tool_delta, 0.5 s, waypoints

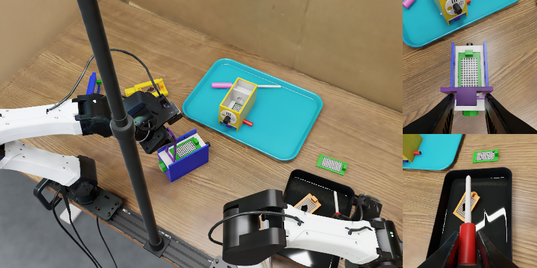R 311 886 357, 1 69 73, 93 27 -27, 15. L -98 876 590, 53 78 35, 54 1 -84, 30. Camera 1067, -1 83 56, 100 1 0

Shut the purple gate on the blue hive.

R500500500500500500485 L499499502501499499491
